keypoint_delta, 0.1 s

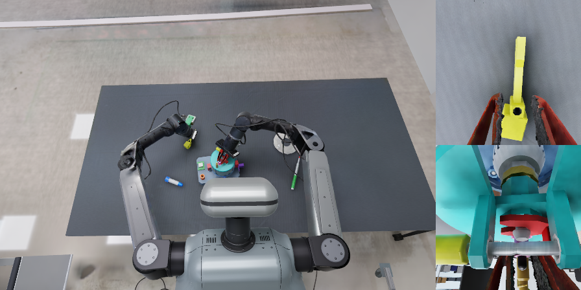R -8 1015 366, -41 79 -45, 74 0 -67, 11. L -175 1128 552, 10 97 22, 93 -1 -37, 24. Camera 1189, -2 92 40, 100 2 0

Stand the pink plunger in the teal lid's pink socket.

R499503500510502492494502507 L500500500496500502504500498
